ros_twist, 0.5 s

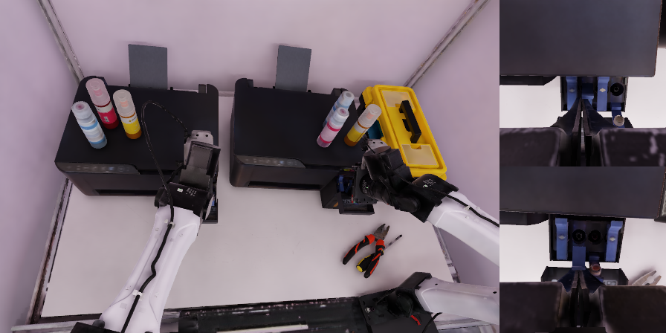R 290 -235 137, 58 -10 -81, -15 -99 2, 0. L 351 184 153, 65 -7 -76, -13 -99 -2, 0. Camera 36 211 821, 46 -22 -86, -20 -97 15

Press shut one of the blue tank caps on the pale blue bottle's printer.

right_twist: {linear: {x: 0.000, y: 0.001, z: 0.000}, angular: {x: 0.00, y: 0.00, z: 0.00}}
right_gripper: {position: 0.000}
left_twist: {linear: {x: 0.001, y: 0.001, z: 0.001}, angular: {x: 0.00, y: 0.00, z: 0.00}}
left_gripper: {position: 0.000}
